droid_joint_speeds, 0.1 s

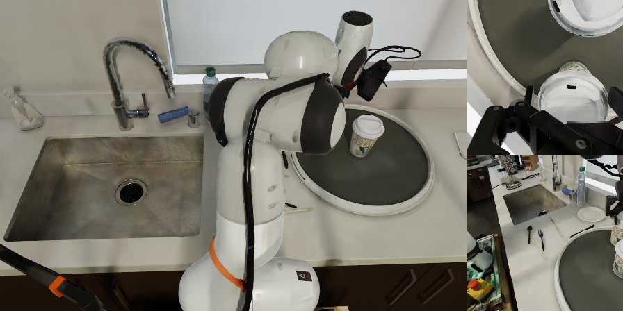R joints 1 21 -31 -103 12 134 -88, 609 -329 150, 17 -13 -98, -77 60 -22, 88. Camera -241 36 913, 65 -2 -76, -4 -100 0

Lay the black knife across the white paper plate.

[-0.07, 0.23, 0.04, 0.73, 0.09, -0.95, 0.06, 0.00]
